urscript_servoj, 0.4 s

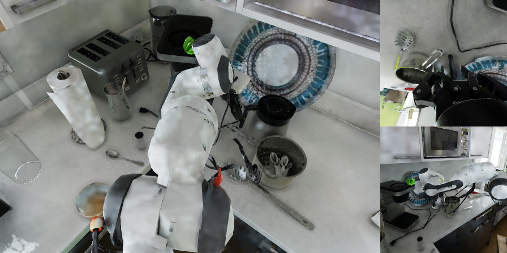R joints 2 36 -7 -70 -23 112 82, 758 -134 139, 9 -44 -89, 98 21 0, 59. Camera 119 -63 823, 62 12 -78, 18 -98 0
servoj([0.0425, 0.6328, -0.1277, -1.2218, -0.4007, 1.9592, 1.4312])
rq_move(84)

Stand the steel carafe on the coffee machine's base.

servoj([0.0090, 0.6580, -0.1345, -1.1891, -0.3933, 1.9936, 1.4877])
